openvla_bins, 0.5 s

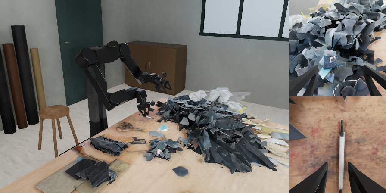R 9 141 2000, 22 95 20, -57 29 -77, 36. L 186 -52 2051, 72 63 -28, -56 29 -78, 82. Camera 835, 0 -94 -34

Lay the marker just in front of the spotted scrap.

128 128 128 128 127 129 0 128 128 128 128 128 128 211
